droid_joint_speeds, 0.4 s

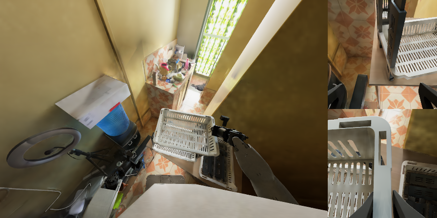R joints 20 -35 0 129 -79 -48 -54, 442 -310 388, 62 -3 -79, -19 -98 -11, 21. L joints -47 19 4 -117 6 4 22, 302 231 259, 78 -43 -45, -48 -88 0, 89. Torso joints -30. Base. Camera 160 58 993, 60 -1 -80, 1 -100 2

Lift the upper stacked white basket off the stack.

[-0.03, -0.09, 0.15, 0.04, -0.12, 0.24, -0.22, 1.00, 0.00, 0.00, 0.00, 0.00, 0.00, 0.00, 0.00, 0.01, 0.000, 0.000, 0.000, 0.000]
